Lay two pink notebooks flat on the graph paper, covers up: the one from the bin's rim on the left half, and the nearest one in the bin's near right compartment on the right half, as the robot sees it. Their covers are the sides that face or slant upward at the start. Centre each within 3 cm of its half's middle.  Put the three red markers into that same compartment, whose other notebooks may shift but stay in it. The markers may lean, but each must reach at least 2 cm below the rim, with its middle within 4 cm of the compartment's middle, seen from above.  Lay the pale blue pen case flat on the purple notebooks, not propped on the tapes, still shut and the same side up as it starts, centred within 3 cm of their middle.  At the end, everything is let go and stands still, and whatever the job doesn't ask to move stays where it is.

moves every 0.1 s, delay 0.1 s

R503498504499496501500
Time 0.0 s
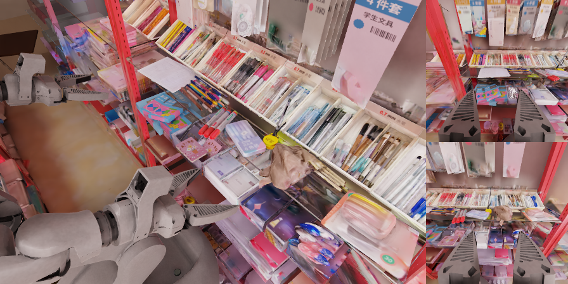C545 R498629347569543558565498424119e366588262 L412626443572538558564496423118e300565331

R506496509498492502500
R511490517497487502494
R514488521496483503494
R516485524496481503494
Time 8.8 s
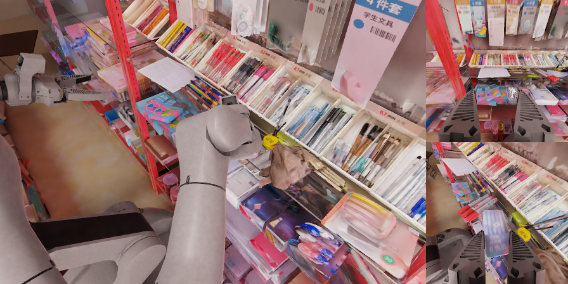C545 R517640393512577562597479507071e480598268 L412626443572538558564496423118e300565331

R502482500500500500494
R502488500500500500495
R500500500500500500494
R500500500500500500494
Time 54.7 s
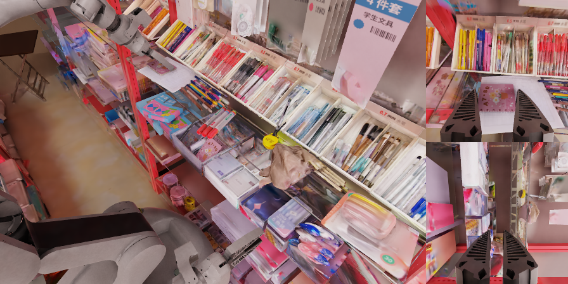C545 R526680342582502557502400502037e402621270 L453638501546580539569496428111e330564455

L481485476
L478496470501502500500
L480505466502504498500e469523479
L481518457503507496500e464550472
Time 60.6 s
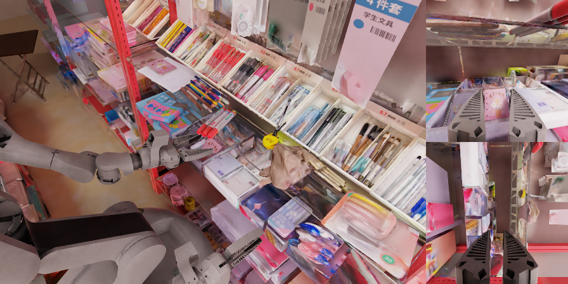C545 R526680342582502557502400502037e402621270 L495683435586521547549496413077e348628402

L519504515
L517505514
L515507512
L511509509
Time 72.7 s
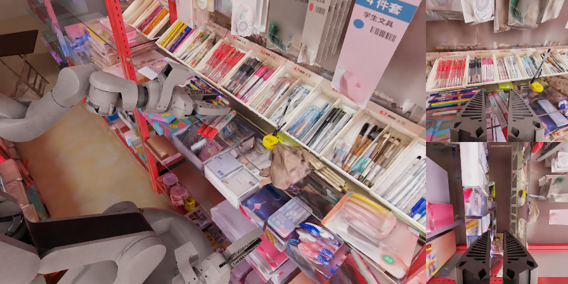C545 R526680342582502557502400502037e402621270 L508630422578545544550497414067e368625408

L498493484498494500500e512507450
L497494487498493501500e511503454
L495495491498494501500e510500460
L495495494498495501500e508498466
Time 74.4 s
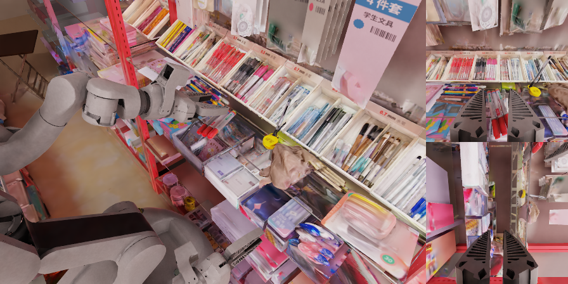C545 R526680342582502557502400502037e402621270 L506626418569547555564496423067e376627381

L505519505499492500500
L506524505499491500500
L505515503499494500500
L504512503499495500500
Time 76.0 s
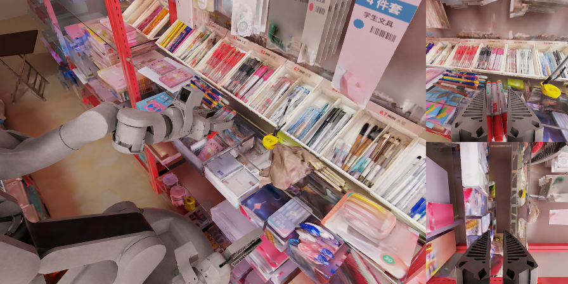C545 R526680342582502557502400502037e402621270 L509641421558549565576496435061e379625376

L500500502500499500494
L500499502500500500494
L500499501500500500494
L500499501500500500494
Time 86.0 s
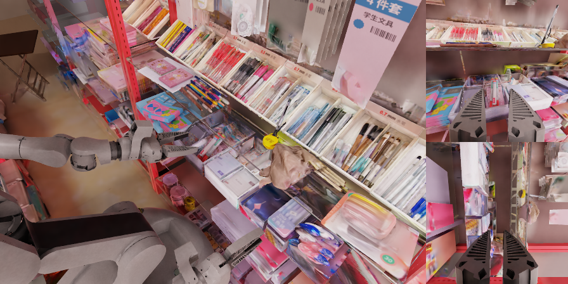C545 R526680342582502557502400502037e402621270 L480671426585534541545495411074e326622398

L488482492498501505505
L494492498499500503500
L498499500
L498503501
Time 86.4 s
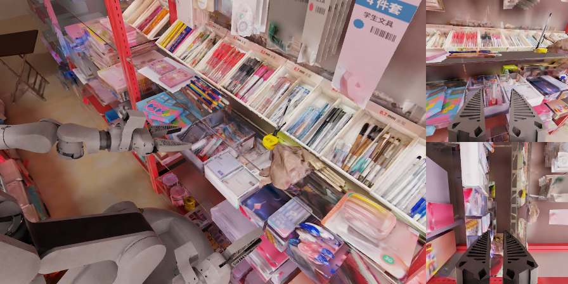C545 R526680342582502557502400502037e402621270 L478665424584538539544496410078e321620398

L499502501
L499502501
L499503501
L499502501
L499502501
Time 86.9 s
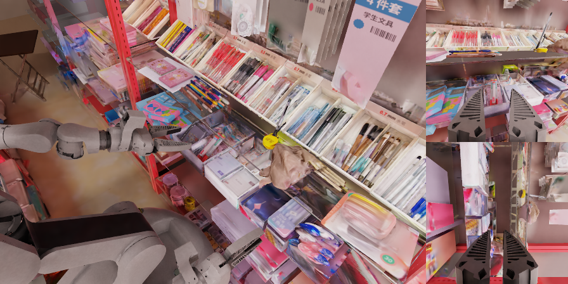C545 R526680342582502557502400502037e402621270 L477666424583539539544496410078e321620398

hold
hold
hold
hold
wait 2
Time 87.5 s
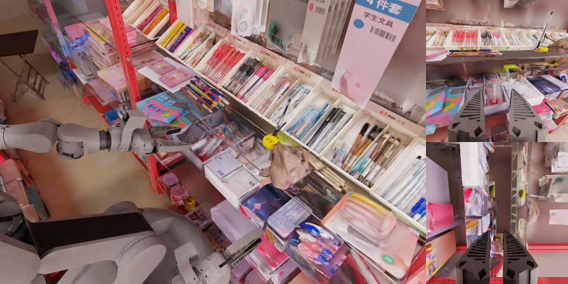C545 R526680342582502557502400502037e402621270 L477666424583539539544496410078e321620398

hold
hold
hold
hold
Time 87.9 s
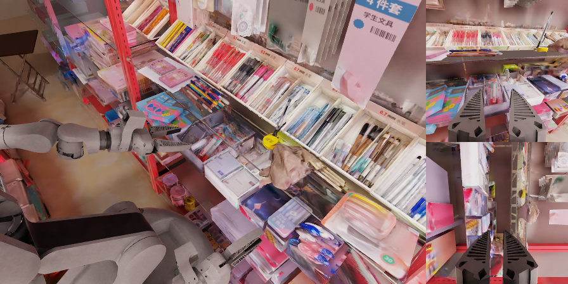C545 R526680342582502557502400502037e402621270 L477666424583539539544496410078e321620398

hold
hold
hold
hold
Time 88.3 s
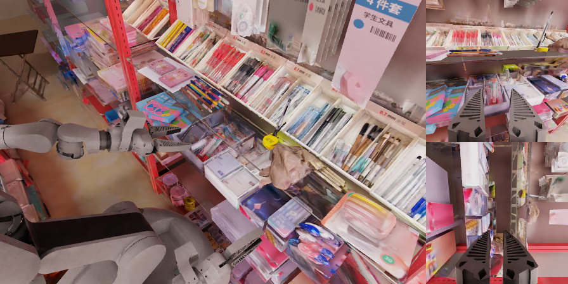C545 R526680342582502557502400502037e402621270 L477666424583539539544496410078e321620398

done
